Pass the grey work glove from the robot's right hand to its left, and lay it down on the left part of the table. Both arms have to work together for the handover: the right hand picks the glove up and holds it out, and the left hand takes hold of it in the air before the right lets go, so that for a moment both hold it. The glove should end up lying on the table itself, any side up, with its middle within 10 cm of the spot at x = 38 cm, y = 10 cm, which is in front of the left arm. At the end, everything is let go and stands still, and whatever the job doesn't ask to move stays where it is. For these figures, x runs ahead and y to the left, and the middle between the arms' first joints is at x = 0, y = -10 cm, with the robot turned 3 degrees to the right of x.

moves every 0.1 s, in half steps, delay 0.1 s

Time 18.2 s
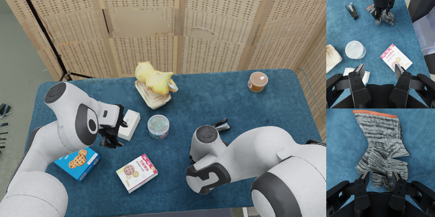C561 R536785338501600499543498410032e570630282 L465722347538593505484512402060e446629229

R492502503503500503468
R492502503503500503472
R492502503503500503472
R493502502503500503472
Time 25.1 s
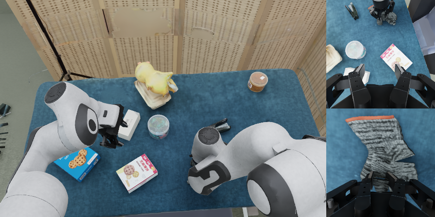C561 R537788338500600500525500403026e569632285 L465722347538593505484512402060e446629229

R503494497
R501494499
R500496500
hold
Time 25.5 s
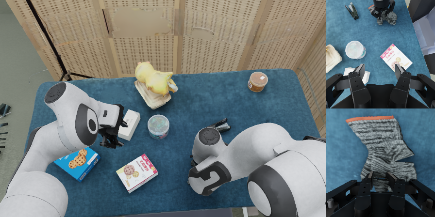C561 R538788338500600500524500403026e569632285 L465722347538593505484512402060e446629229

hold
hold
hold
hold
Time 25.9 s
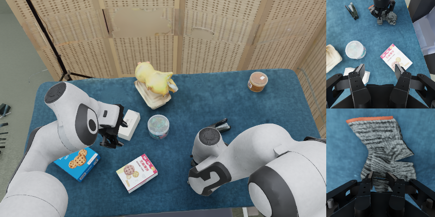C561 R538788338500600500524500403026e570631284 L465722347538593505484512402060e446629229

R506472502 L506502505501502496500
R512442505 L511504512502506491500
R519416509 L514506518503508487500
R526398513 L517508523505510483500
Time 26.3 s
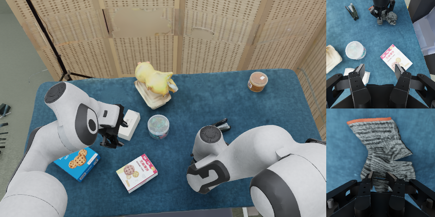C561 R538783338499600498524498403026e570629279 L466722348539592505483513402060e445629230

R529390512 L520510529506512481500
R532392509 L522512533506512478500
R533396508 L522514535504512480500
R535402509 L522514535504512480500
